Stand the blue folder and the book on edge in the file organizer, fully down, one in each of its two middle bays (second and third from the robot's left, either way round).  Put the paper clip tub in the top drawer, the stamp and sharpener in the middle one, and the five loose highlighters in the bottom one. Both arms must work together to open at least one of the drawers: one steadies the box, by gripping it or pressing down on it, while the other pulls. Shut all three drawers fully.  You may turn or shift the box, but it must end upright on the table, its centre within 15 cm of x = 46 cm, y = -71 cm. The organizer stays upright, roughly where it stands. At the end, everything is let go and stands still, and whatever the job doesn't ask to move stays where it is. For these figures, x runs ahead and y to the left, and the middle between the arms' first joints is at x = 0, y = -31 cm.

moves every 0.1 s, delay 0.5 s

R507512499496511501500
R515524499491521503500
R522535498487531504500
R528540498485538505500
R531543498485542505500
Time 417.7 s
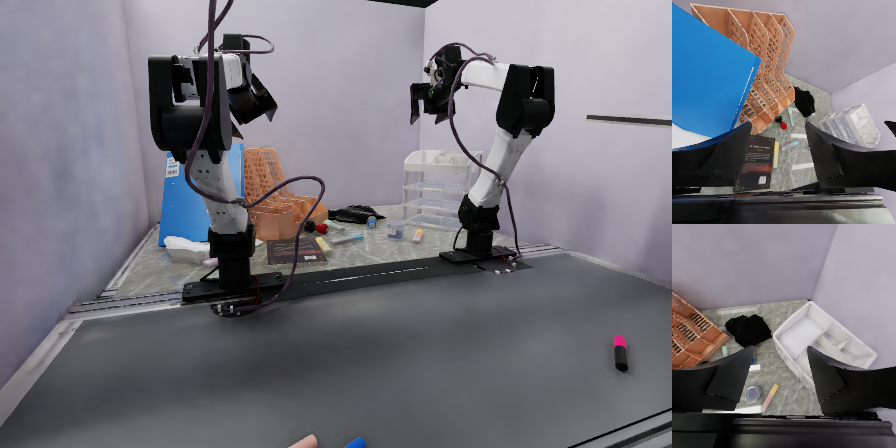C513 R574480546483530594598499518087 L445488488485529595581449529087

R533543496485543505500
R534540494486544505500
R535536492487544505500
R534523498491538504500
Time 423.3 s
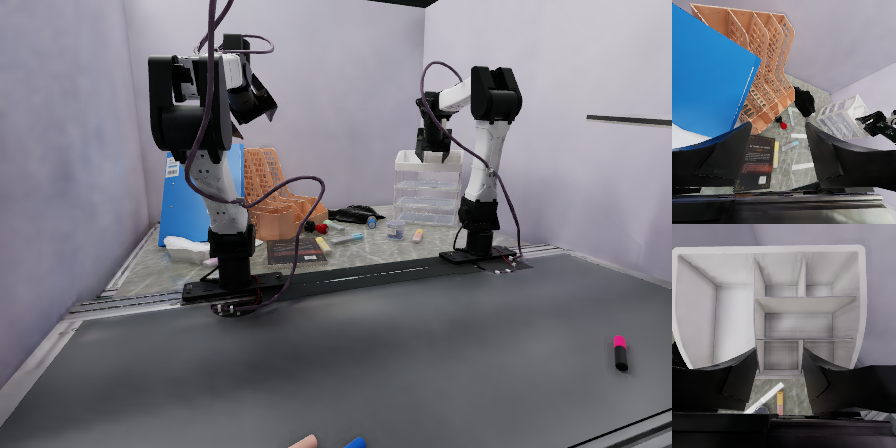C513 R589515564527558577594500467065 L445488488485529595581449529087

R486497502499493502490
R488497501500495502490
R491497499500497501490
R494497499
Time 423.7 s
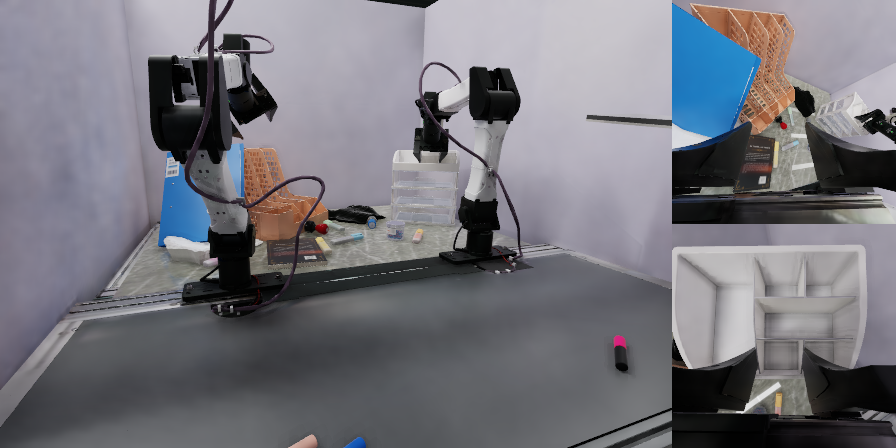C513 R587515566522558578596500472065 L445488488485529595581449529087

R496497499
R500498500
R502497500
R502497500
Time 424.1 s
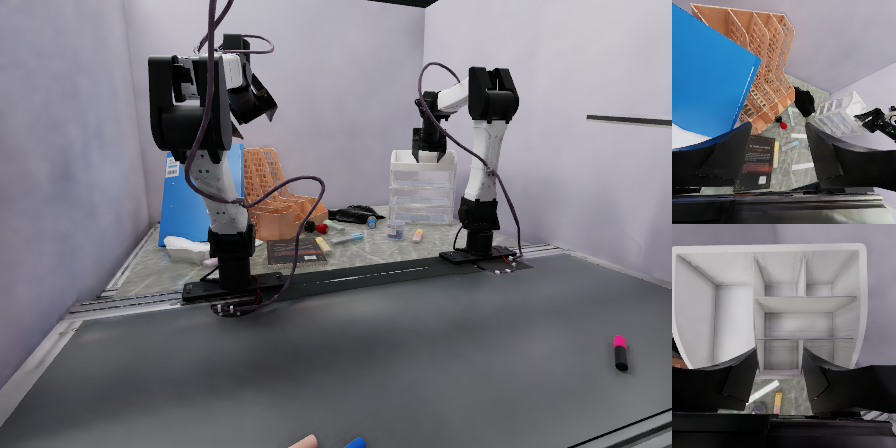C513 R585515566518559579598500478065 L445488488485529595581449529087

R502498500
R501498500501502501521
R500499500501502501521
R500500500501502500521
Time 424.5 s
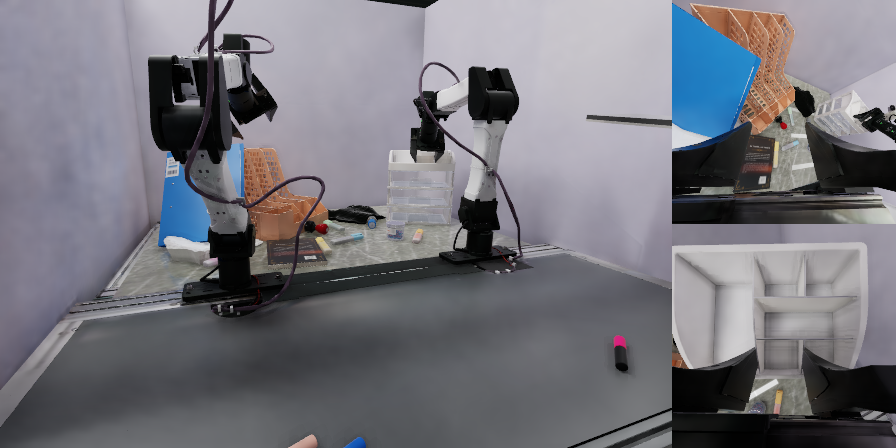C513 R583515566516559579598500480065 L445488488485529595581449529087

R506499501502504499500
R508489495502505499500
R507480488502504499500
R505471481502504499500
R503461475504504499500
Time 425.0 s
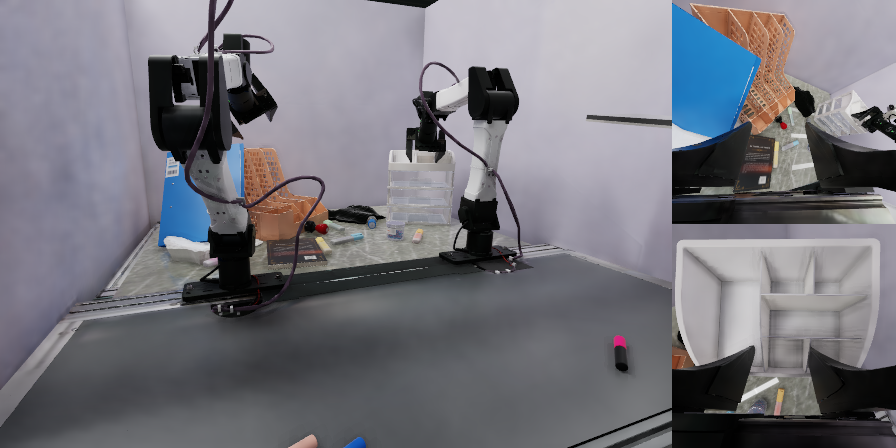C513 R581516566512560579599502483085 L445488488485529595581449529087

R489468470515506498500
R475479467524507498500
R467503467531510498500
R472519474534515498500
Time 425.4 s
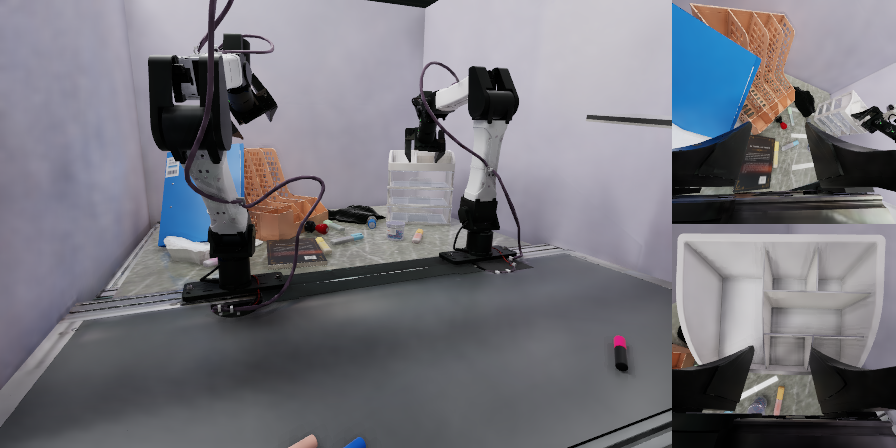C513 R580516564512562578599501484086 L445488488485529595581449529087

R480530486537520500500
R483533491538522502500
R493523502536522505500
R501513513533521507500
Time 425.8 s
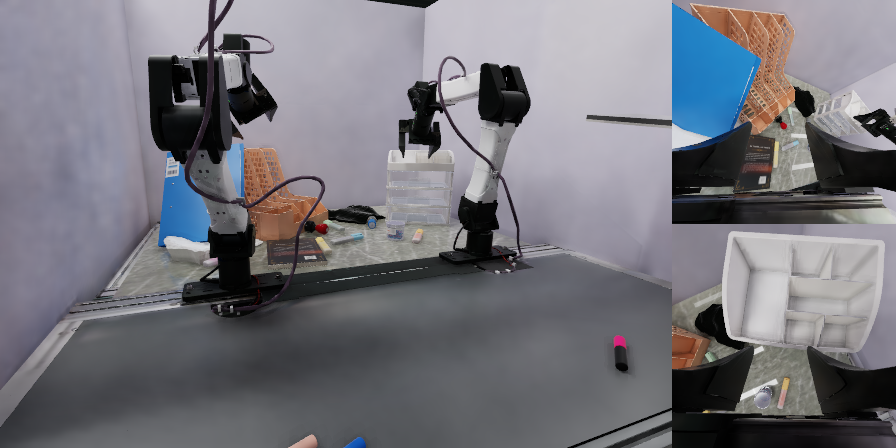C513 R569510554506555583600502492087 L445488488485529595581449529087

R514501528525520507500
R523494535519517506500
R525487527514514505500
R525487517510512504500
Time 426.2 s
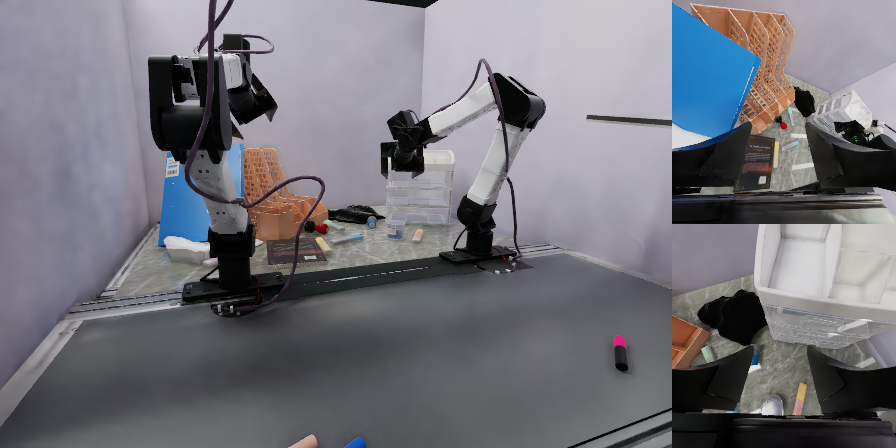C513 R554528543507534594600498494087 L445488488485529595581449529087

R519488507507509502500
R517492503505508501500
R517495502504508500500
R517497501503508499500
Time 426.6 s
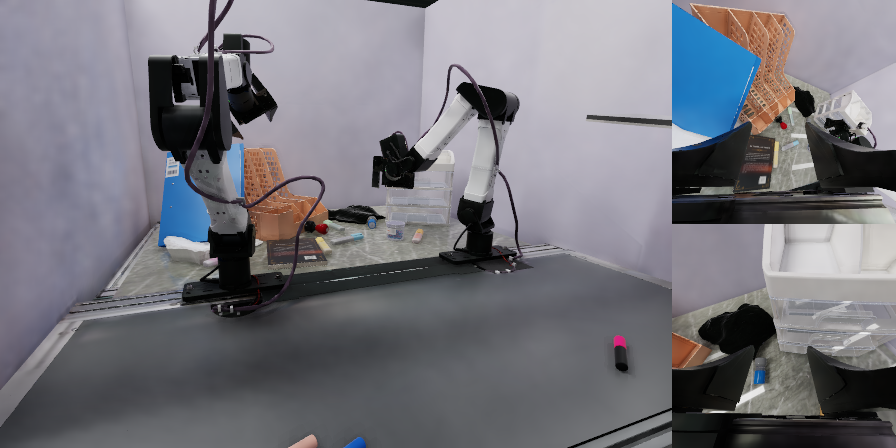C513 R551534550513518598599504486087 L445488488485529595581449529087

R517499500502508499500
R516502500501507498500
R512505499499505498500
R507505498499503498500
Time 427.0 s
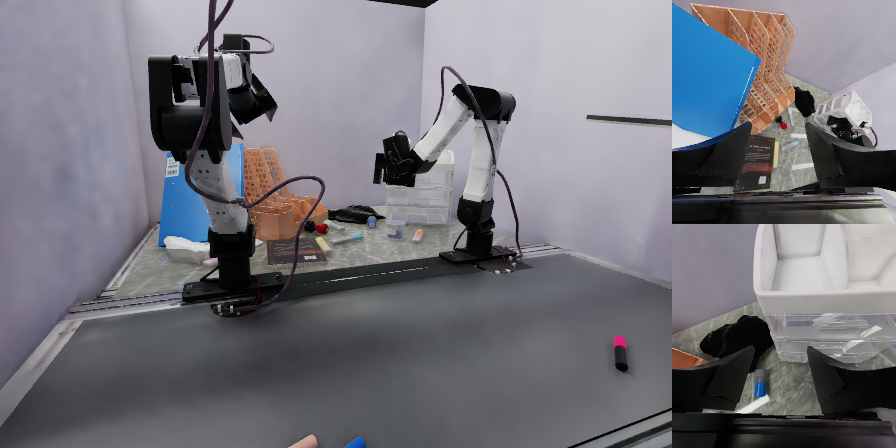C513 R552532552515513598598509484087 L445488488485529595581449529087

R502504498
R500504499
R498503499
R498502500
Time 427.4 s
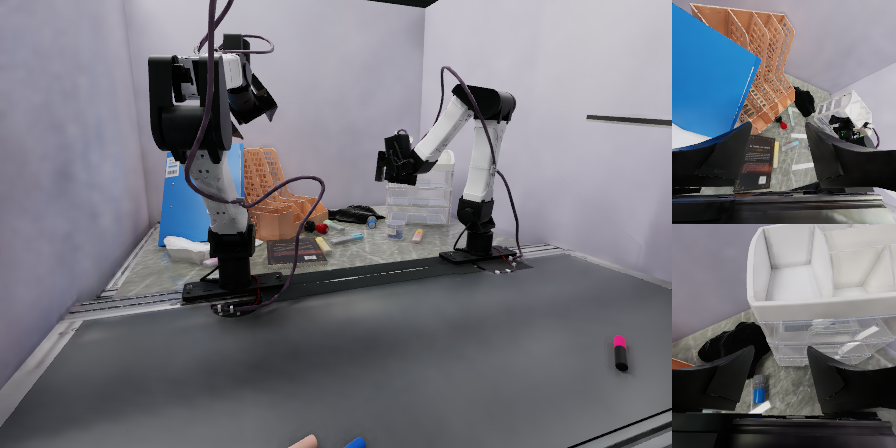C513 R555530553520510597597510479087 L445488488485529595581449529087

R498502500
R498501500
R498501500
hold
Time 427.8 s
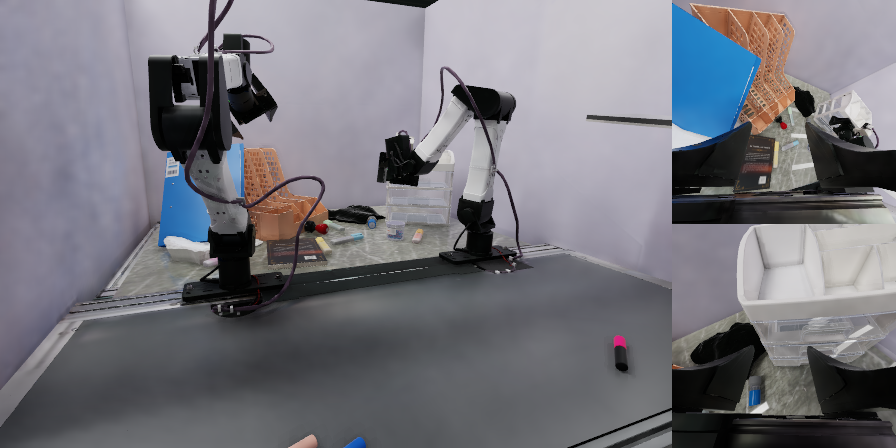C513 R557530553523510597597508476087 L445488488485529595581449529087

hold
R499501503
R500502505
R500503508
R500501510500500501500
R500499511
R498496512
R496492511503500503500
R495489509503499504500
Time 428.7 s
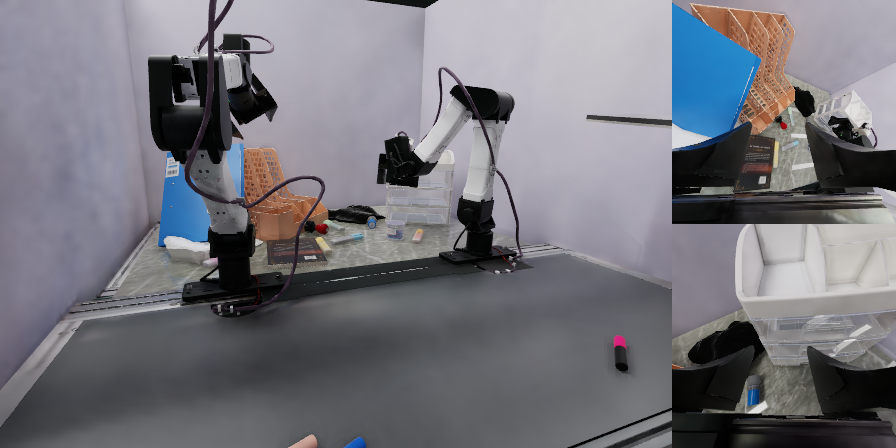C513 R557532553523511597597507476087 L445488488485529595581449529087

R494486508504499504500
R494484508504499504500
R495484508504499504500
R495484508504499504500
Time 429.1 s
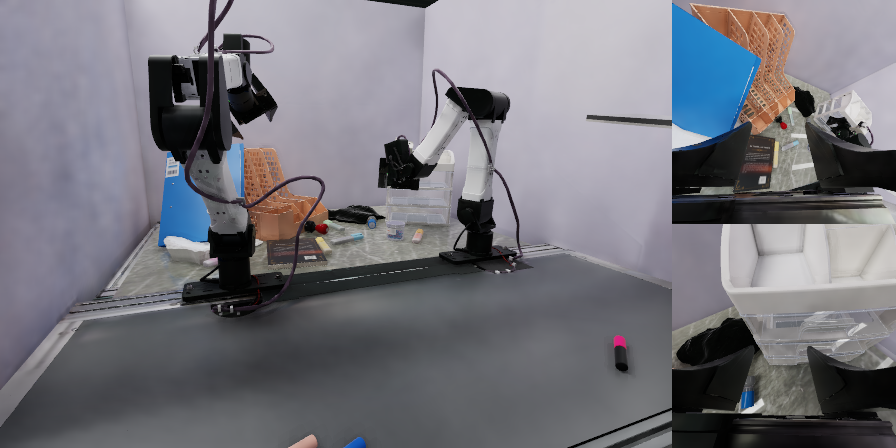C513 R559535554525513596597504475087 L445488488485529595581449529087

R496487506504499504500
R497492503503500503500
R498495501
R499497500
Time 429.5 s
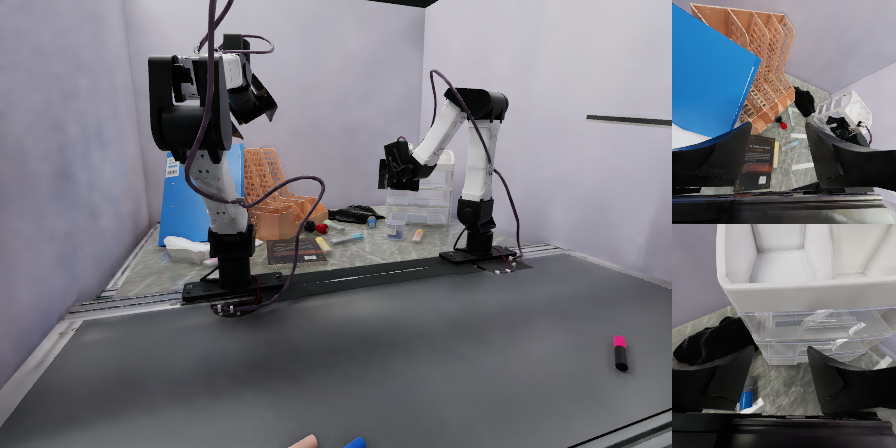C513 R558536555524513596597504475087 L445488488485529595581449529087

R499498500
hold
hold
hold
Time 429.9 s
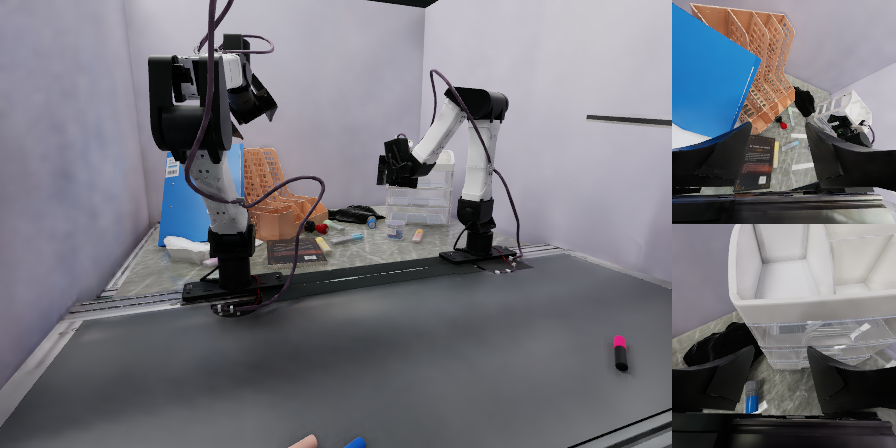C513 R557533556524511597597507476087 L445488488485529595581449529087

R502500503
R503500507
R503500509500501500500
R503501509
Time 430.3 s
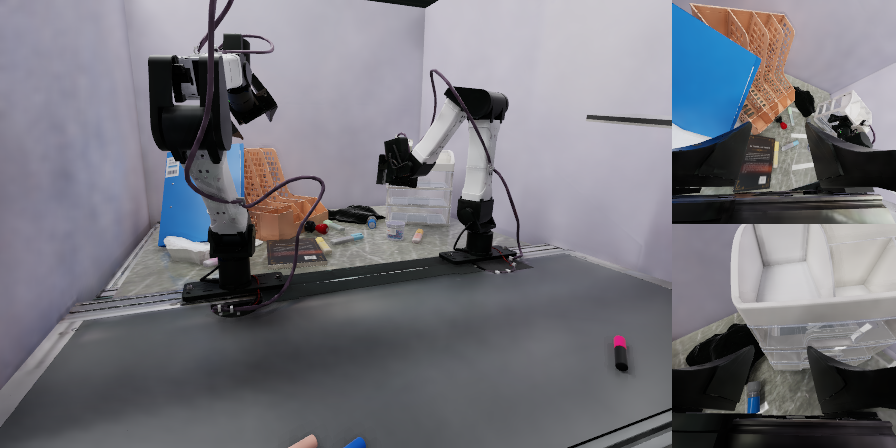C513 R557532557523511597597508476087 L445488488485529595581449529087

R502504508
R501506507
R500506505
R500505504
R500503503499499499486
R500503503499499499486
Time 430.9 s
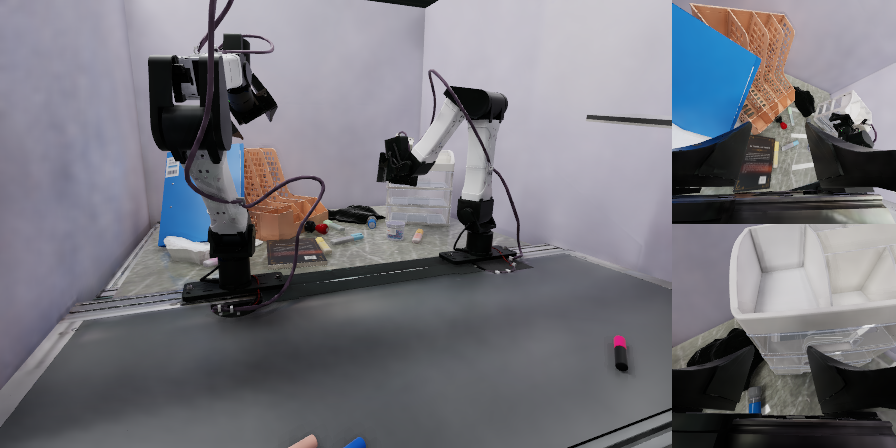C513 R558531559525509596596510474087 L445488488485529595581449529087

R500503503499499499483
R500503503499499499488
R499503499498499499488
R498503495498499499488
